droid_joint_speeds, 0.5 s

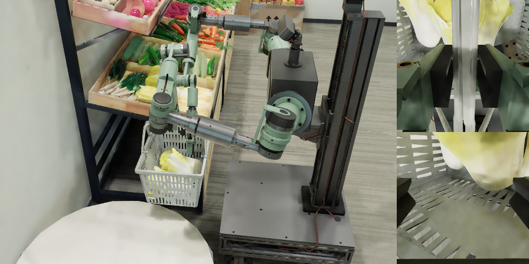R joints 6 81 -21 -87 105 22 82, 349 76 263, -5 61 -79, 1 -79 -61, 73. L joints -13 82 -14 -77 -106 98 -88, 415 75 415, -10 0 -100, 0 -100 0, 18. Camera 109 1551 1407, 11 -82 -56, -99 -14 0

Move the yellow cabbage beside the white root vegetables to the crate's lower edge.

[0.27, -0.50, 0.18, -0.30, 0.41, 0.56, -0.32, 0.00, 0.00, 0.00, 0.00, 0.00, 0.00, 0.00, 0.00, 1.00]
